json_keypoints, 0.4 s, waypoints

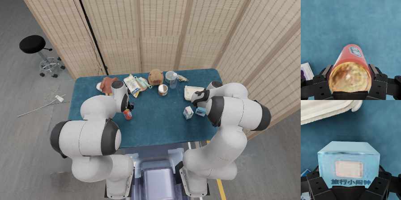R 447 -385 72, -1 0 -100, -39 -92 1, 68. L 415 213 142, 0 -1 -100, 0 -100 1, 54. Camera -99 38 1171, 50 -1 -87, -2 -100 0
{"right": {"points": [447.5, -384.7, 191.7, 464.1, -344.7, 71.4, 429.4, -425.8, 72.0]}, "left": {"points": [414.9, 213.4, 262.2, 415.0, 175.9, 142.4, 415.2, 249.6, 142.0]}}

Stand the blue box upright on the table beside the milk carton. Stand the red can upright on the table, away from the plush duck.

{"right": {"points": [447.4, -384.7, 177.7, 456.3, -363.0, 57.6, 437.2, -407.6, 57.9]}, "left": {"points": [416.5, 211.0, 250.2, 417.1, 194.0, 130.2, 417.1, 227.5, 130.1]}}
